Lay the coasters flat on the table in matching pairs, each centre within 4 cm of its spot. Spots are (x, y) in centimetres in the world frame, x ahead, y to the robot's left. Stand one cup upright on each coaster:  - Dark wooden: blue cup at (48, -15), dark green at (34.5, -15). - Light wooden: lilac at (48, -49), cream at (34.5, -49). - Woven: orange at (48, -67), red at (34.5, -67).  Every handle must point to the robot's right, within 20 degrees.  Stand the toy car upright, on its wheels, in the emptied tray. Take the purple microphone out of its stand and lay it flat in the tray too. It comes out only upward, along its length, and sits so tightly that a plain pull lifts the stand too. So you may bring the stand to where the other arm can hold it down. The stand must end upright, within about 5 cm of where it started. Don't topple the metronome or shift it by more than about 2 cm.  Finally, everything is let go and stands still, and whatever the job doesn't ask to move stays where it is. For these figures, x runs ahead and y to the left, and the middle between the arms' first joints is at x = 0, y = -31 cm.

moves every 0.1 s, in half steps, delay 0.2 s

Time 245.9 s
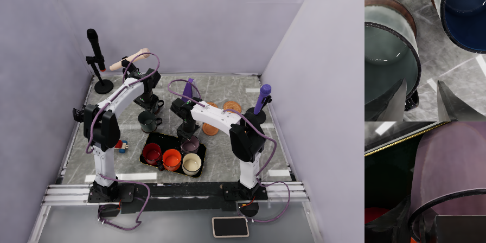C559 R509701339500600498576499435009 L465689378480596521551491586029

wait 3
R499486504
R500474508
R499440513
R498408517
R498382514
R503372506
R511374491501500499493
R519376482503500500493
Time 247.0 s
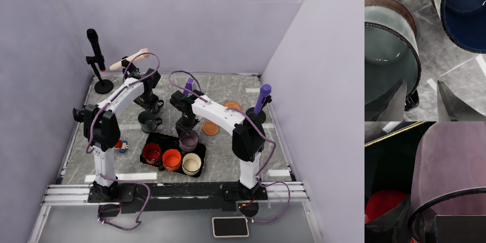C559 R506687344496600502575504435008 L465689378480596521551491586029

R522400482506496503493
R524416484509492505493
R525432488509486505493
R525434494510482507493
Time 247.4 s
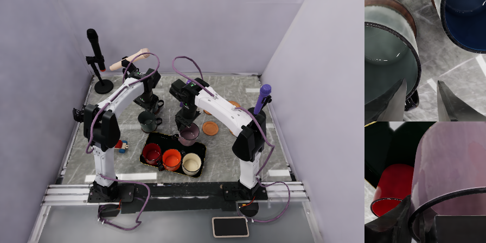C559 R506676343496600503576505435008 L465689378480596521551491586029

R525438499512476508493
R526444502512470508493
R531452505510460507493
R536456506509452505493
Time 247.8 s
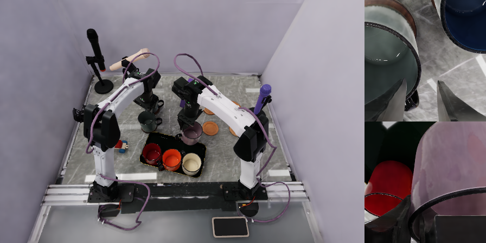C559 R509674344495600504582506442008 L465689378480596521551491586029

R538462509507444504493
R540468510507440504493
R540476510506438503493
R539484511503438500493
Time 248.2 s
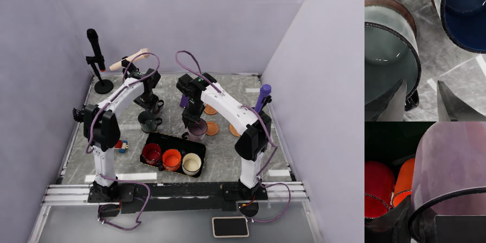C559 R515673346495600504592506461008 L465689378480596521551491586029

R539490511500438500493
R539498514499438499493
R539504517499438499493
R537504519499436499493
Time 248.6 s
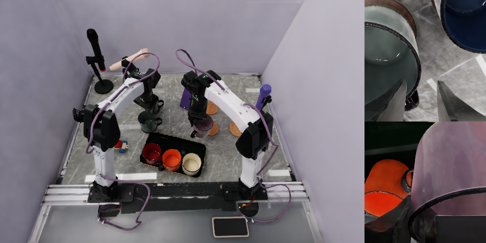C559 R521674348495600503599505487008 L465689378480596521551491586029

R539504520499436499493
R537504521499436499493
R538504524497438500493
R538502527497438500493
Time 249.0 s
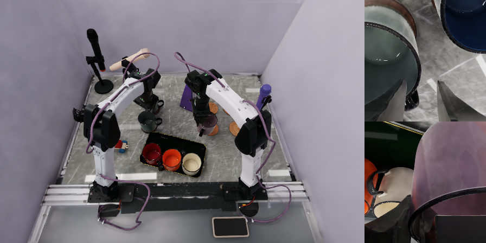C559 R527677351496600499599504515008 L465689378480596521551491586029

R536500529499438501493
R536496529500438500493
R536494529501436501493
R536492531501436501493
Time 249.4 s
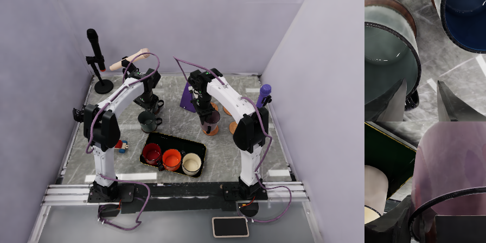C559 R532681356498600496591504541008 L465689378480596521551491586029

R537492534503436500493
R535490538504438501493
R534488540504438501493
R532486541506438500493
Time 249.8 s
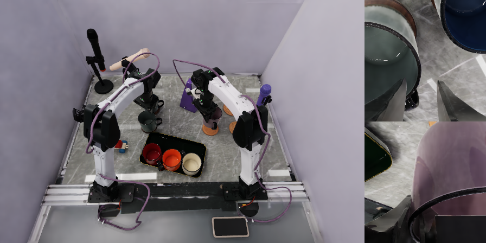C559 R537683360498600495576505565008 L465689378480596521551491586029

R533484544507438501493
R533484544508438500493
R534482546508438500493
R533482550510438498493
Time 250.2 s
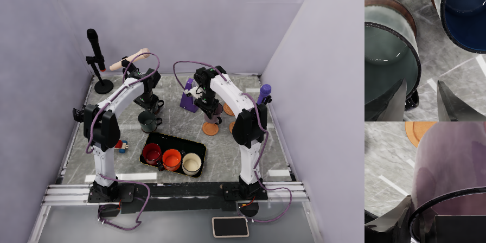C559 R542684365498600495556505583008 L465689378480596521551491586029

R530480553510438498493
R529480551510438498493
R529480551510438498493
R530478550510438498493
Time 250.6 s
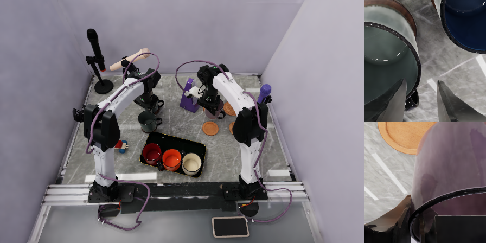C559 R546684372498600497531503595008 L465689378480596521551491586029

R529478551513438498493
R527478553513438498493
R523480554513438498493
R522482559513436498493
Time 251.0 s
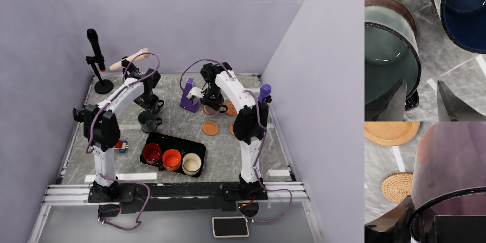C559 R550684377498600498504502600008 L465689378480596521551491586029

R519486562513436498493
R520490560511438497493
R516496556510442498493
R513500553508446497493
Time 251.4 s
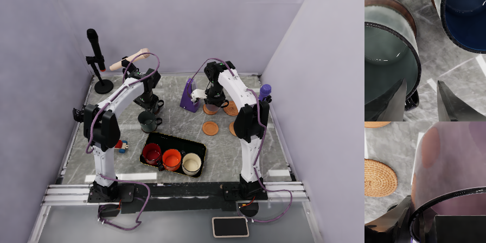C559 R554686383498600499476501597008 L465689378480596521551491586029

R509510544504456498493
R504516539503466497493
R501520531504478498493
R499518524506488500493
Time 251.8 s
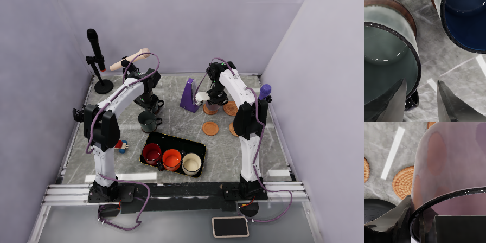C559 R556691387499600496456504590008 L465689378480596521551491586029

R499506521510492501493
R499508516510496501493
R500506514508498500493
R500500514510498501493
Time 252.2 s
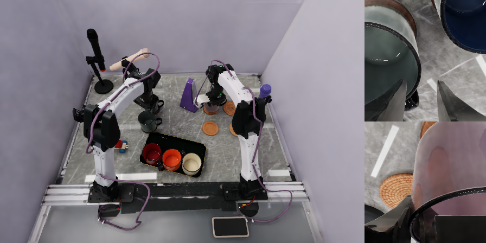C559 R556696389500600495452504587008 L465689378480596521551491586029

R499494516510500501493
R499496516510500501493
R499490516510500501493
R500492514510500501493
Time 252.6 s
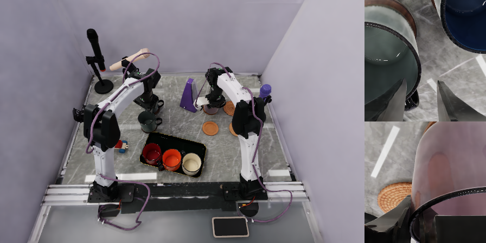C559 R556699389500600495451505587008 L465689378480596521551491586029

R500492511508500500493
R500494508508500500493
R500494508507500501493
R500494508507500501493
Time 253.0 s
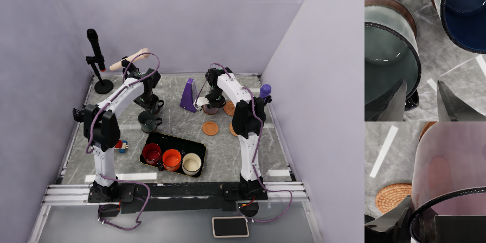C559 R556699389500600495451504587008 L465689378480596521551491586029

R500494508506500500493
R500494508506500500493
R500494508506500500493
R500494508506500500493
R500494508506500500493
R500494508
R502494507
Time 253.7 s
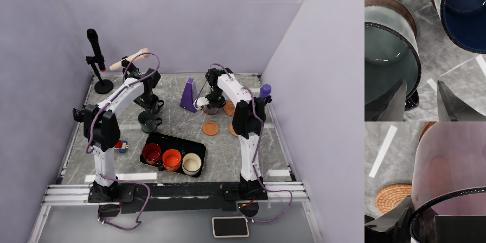C559 R556700390500600496451503587008 L465689378480596521551491586029

R500494506
R500492503
R500492503
R500492503
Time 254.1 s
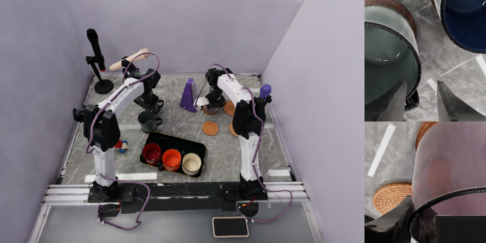C559 R556700390500600497451502587008 L465689378480596521551491586029

R500492503
R500494503
R500494503
R500494503
R500494503
R499494501
R499494501
R499494501
R500494500
R500494497
R500494497
R500494497
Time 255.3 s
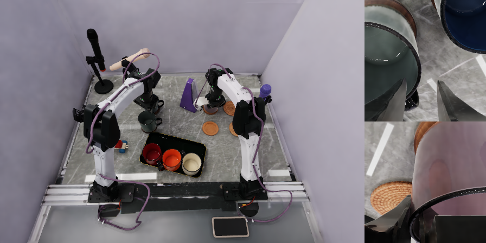C559 R556700391500600498451502587008 L465689378480596521551491586029

R500494497
R499494499500500500523
R499494499501500501523
R500496500501500501520
hold
R500510497
R498516496
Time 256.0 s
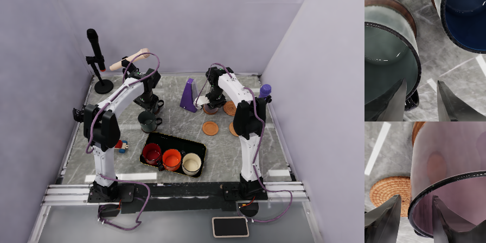C559 R556697391499600501451499587030 L465689378480596521551491586029

R500516497
R500516497
R500514497
R500498497500500500500
R500480497504500501500
R501432499516500504500
R500384500529500508500
R497376497530500509500
R496388493527502509500
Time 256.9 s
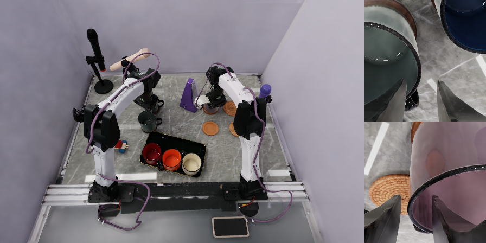C559 R556694392499600504451496587030 L465689378480596521551491586029

R492428485516504507500
R488464481507506504500
R478482463499510504500
R469482446496516507500
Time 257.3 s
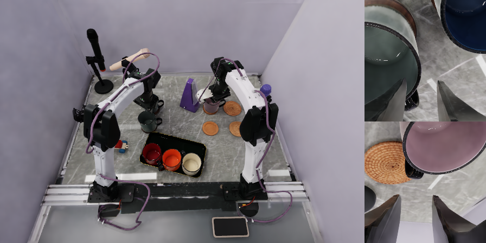C559 R556679392495598517452483586030 L465689378480596521551491586029

R455486425495522509500
R443490411490526510500
R443498408489528512500
R445506410488532510500
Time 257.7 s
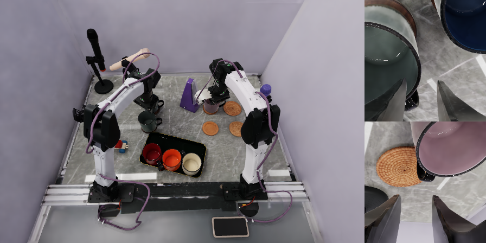C559 R553678384495599515459484590030 L465689378480596521551491586029

R449514405486534509500
R450514410488534510500
R448510410489532512500
R448506410493534513500
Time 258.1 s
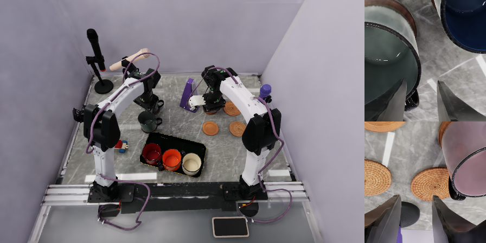C559 R546680371495600509471490595030 L465689378480596521551491586029

R449504414495532514500
R445502413498532517500
R443500414499532518500
R442500418499532518500
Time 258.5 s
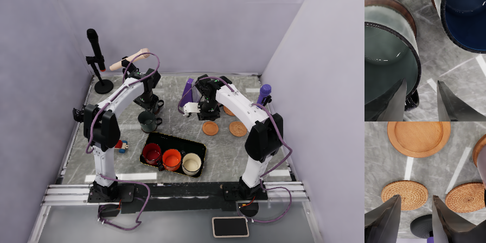C559 R540682358493600506483493598030 L465689378480596521551491586029

R441496417499532518500
R438492417499532521500
R441492420498532520500
R442492416495532520500
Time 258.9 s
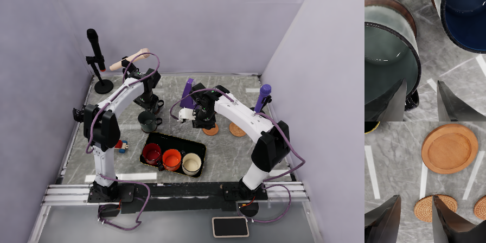C559 R534682347488599507495492600030 L465689378480596521551491586029

R441492414494534521500
R445496416492532520500
R448502418491532519500
R454508427491530516500
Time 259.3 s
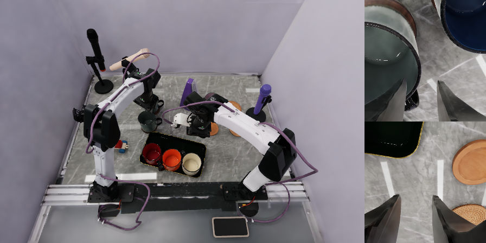C559 R527680335482598508508493599030 L465689378480596521551491586029

R460512438492526514500
R467510453492520512500
R472512466495518511500
R475514471495514511500
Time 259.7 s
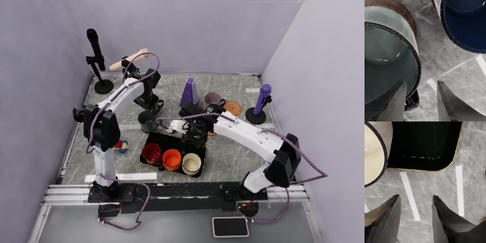C559 R522681326479598507519497598030 L465689378480596521551491586029

R476518472496510510500
R478518477497508509500
R478516482497506509500
R481516485497504509500
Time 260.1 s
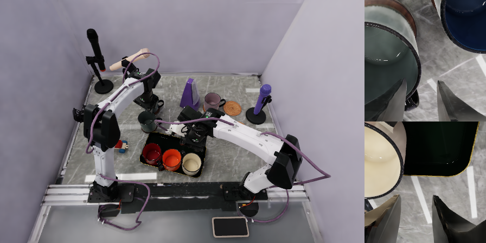C559 R521684323478597507524499597030 L465689378480596521551491586029

R483518486499502507500
R483518486499502507500
R483512486499502507500
R483506489500500508500
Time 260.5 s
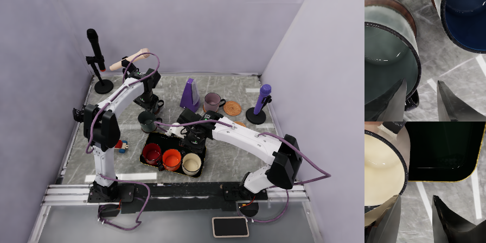C559 R520687322478597506526499597030 L465689378480596521551491586029

R484502491499500507500
R485502489499500507500
R487500488499500507500
R487500488
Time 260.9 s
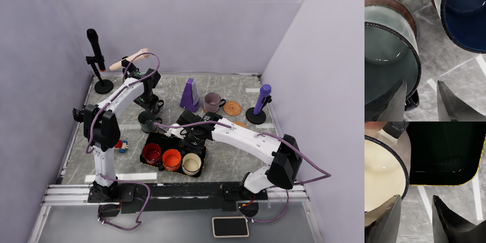C559 R520687322477597507526499597030 L465689378480596521551491586029

R488500489
R493500493
R497500497
hold
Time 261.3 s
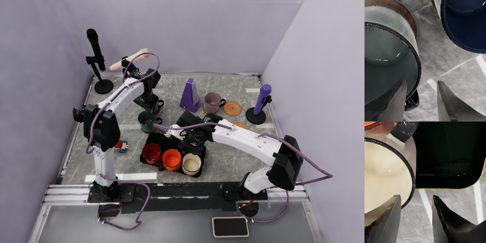C559 R518687321474596507526500597030 L465689378480596521551491586029

hold
hold
R501522499
R503540500
R504552498500500497500
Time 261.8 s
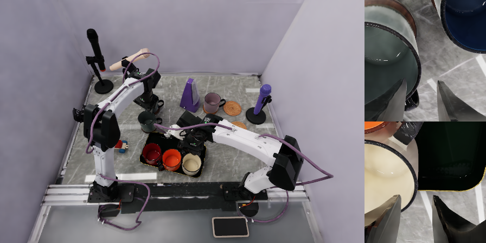C559 R518688321474596507526501597030 L465689378480596521551491586029

R499536501
R492528506
R490526507
R495532506
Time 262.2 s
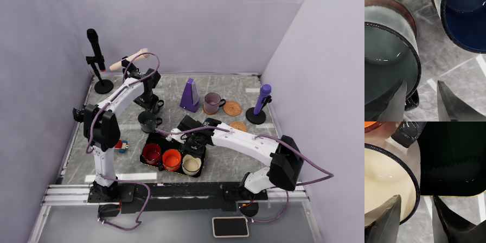C559 R519694320474596506526501597030 L465689378480596521551491586029

R497532506
R497530506
R497528506
R499530504
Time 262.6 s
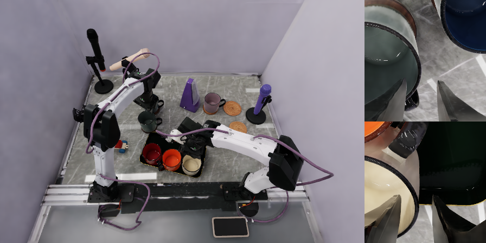C559 R519696320473596507526501597030 L465689378480596521551491586029

R499532504
R500530503
R500524503
R500518503
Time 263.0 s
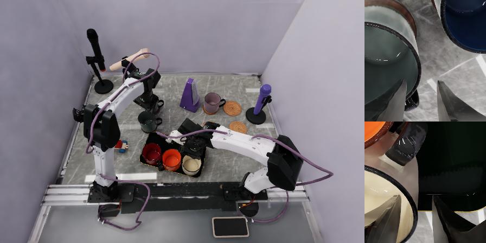C559 R519699320473596507526500597030 L465689378480596521551491586029

R500514503
R501514501
R501512501
R501508501
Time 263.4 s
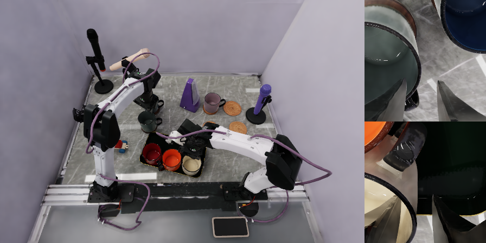C559 R519700320473596507526501597030 L465689378480596521551491586029

hold
hold
hold
R501498501501500499470
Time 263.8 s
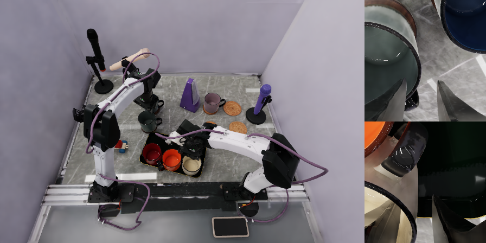C559 R519701320474596506526501597030 L465689378480596521551491586029

R501498501500500500470
R501498501500500500481
R501498501500500500494
R501498501500500500494
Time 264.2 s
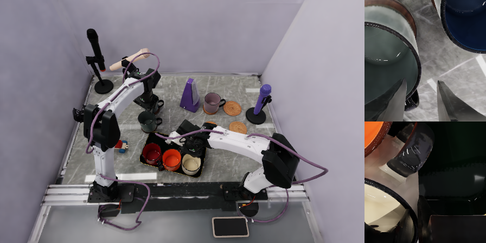C559 R519701320475597506526500596007 L465689378480596521551491586029

R501498501500500500494
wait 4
R503486500
R506474500
R507442498
R508410497
R500378500
R499362501504498507494
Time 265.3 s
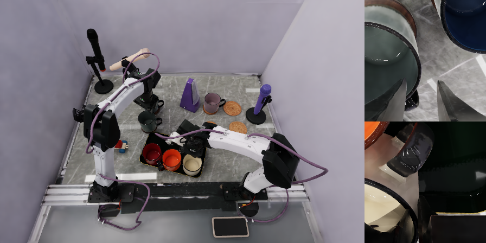C559 R520699319478597505526501596007 L465689378480596521551491586029

R504346498507498512494
R512338493510498515494
R518364492507502512494
R520392494504508507494
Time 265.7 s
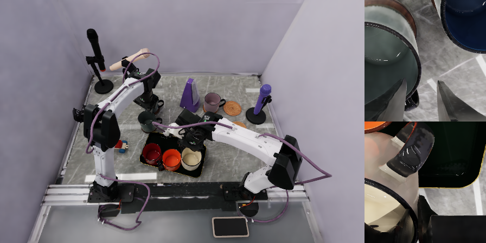C559 R517679321473596508526499597007 L465689378480596521551491586029

R523434496500514503494
R526460502499518499494
R524472509497528500494
R522474518499534501494
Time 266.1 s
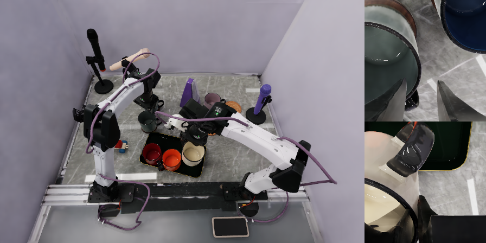C559 R519667321470595511528498596007 L465689378480596521551491586029

R519476526500544503494
R519482532500550503494
R522490535500556503494
R521496536500558503494
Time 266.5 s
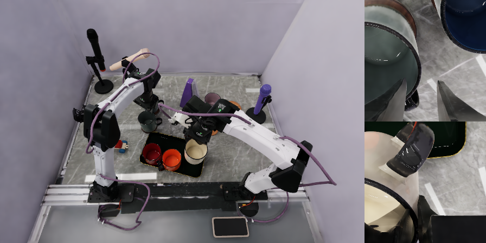C559 R523666323475596514543498590007 L465689378480596521551491586029

R522502537502560504494
R521508536502560504494
R522514537502560504494
R521520539502560504494
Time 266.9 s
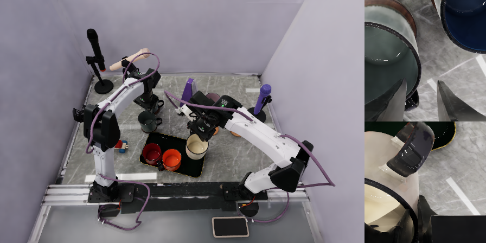C559 R527667328479596519565499576007 L465689378480596521551491586029

R521522542503560506494
R518522545504560504494
R518522545506560505494
R519522547507560504494
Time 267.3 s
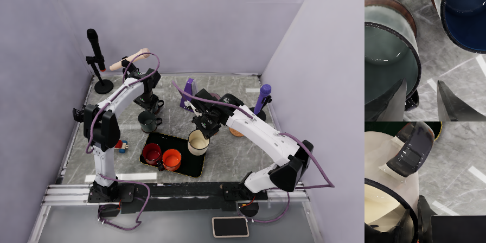C559 R532670332486596523582499557007 L465689378480596521551491586029

R520522549507560504494
R521520550506560503494
R521518550506562503494
R523518546506562503494
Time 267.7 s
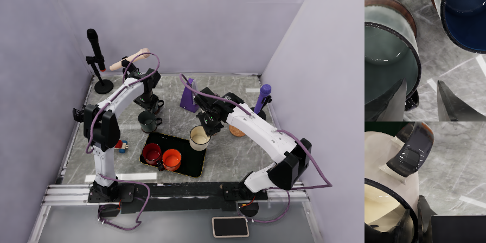C559 R536674337493596525594498533007 L465689378480596521551491586029

R524514544506562503494
R524512544506560503494
R525512543506560503494
R525508543506560503494
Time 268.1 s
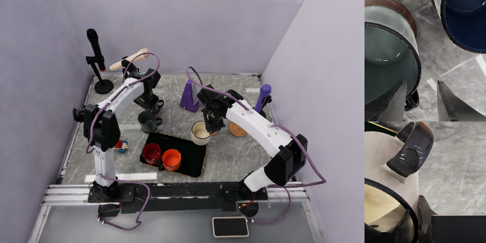C559 R539677342501597525600497507007 L465689378480596521551491586029

R525504543506560503494
R527500542507562504494
R527498542507562504494
R528494540509562503494
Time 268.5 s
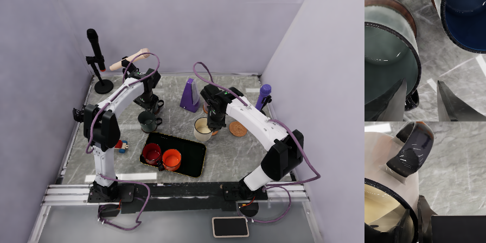C559 R544680346508597522598496481007 L465689378480596521551491586029

R528492540509560503494
R531494540507560501494
R534498537507560501494
R535502536507562498494
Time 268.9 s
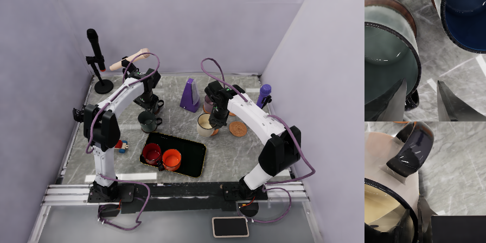C559 R547682350512597520589498455007 L465689378480596521551491586029

R535510536507562498494
R537518537508560497494
R532532533508552497494
R528542529508542497494
